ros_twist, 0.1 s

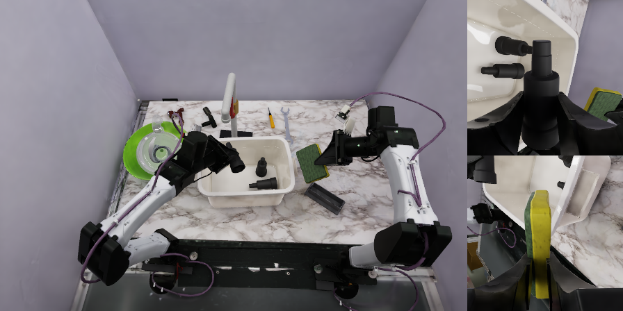R 273 -177 279, 24 78 -57, 38 -62 -69, 13. L 295 105 233, 73 -45 -52, 27 -51 82, 37. Camera -162 30 974, 53 8 -85, 10 -99 -3

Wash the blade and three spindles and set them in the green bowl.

right_twist: {linear: {x: 0.000, y: 0.000, z: 0.000}, angular: {x: 0.00, y: 0.00, z: 0.00}}
right_gripper: {position: 0.000}
left_twist: {linear: {x: 0.106, y: 0.037, z: 0.024}, angular: {x: -0.05, y: -0.09, z: -0.12}}
left_gripper: {position: 0.000}
